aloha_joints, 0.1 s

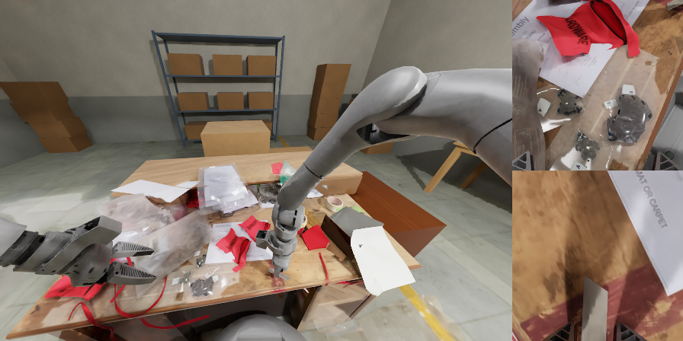R joints 62 -5 -148 -112 124 -29 -14, 344 -70 16, 0 0 -100, 92 -38 0, 24. L joints 127 52 -73 -138 -31 38 -63, 282 343 203, 30 -44 -85, -83 -56 0, 83. Base. Camera 47 22 680, 85 0 -52, 0 -100 0
[2.218, 0.914, -1.276, -2.402, -0.537, 0.663, -1.101, 0.69, 1.078, -0.095, -2.575, -1.949, 2.157, -0.515, -0.244, 0.20, 0.000, 0.000, 0.000]

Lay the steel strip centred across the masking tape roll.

[2.218, 0.914, -1.276, -2.402, -0.537, 0.663, -1.101, 0.70, 1.071, -0.088, -2.574, -1.937, 2.157, -0.506, -0.238, 0.22, 0.000, 0.000, -0.015]
